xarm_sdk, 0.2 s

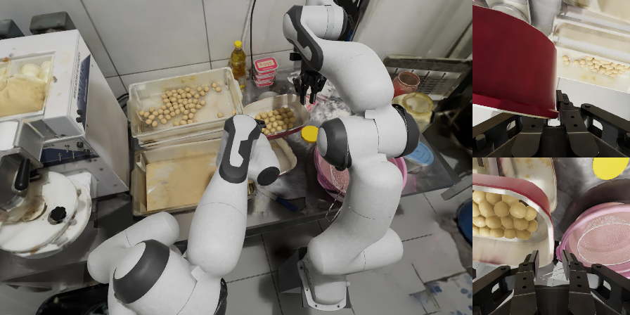R 534 -234 351, -53 -2 -85, 32 -93 -18, 30. L 459 -3 308, 88 19 -43, -31 92 -23, 7. Camera -138 8 1116, 48 2 -88, 2 -100 -1
right.set_servo_cartesian([534.4, -234.4, 351.5, -168.0, 29.6, 25.2])
right.set_gripper_position(300)
left.set_servo_cartesian([459.0, -3.0, 308.4, -151.4, 61.0, -135.6])
left.set_gripper_position(74)

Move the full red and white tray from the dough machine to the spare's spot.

right.set_servo_cartesian([533.4, -234.4, 351.5, -168.2, 29.4, 25.1])
right.set_gripper_position(299)
left.set_servo_cartesian([459.0, -2.6, 308.8, -151.5, 60.9, -135.7])
left.set_gripper_position(3)
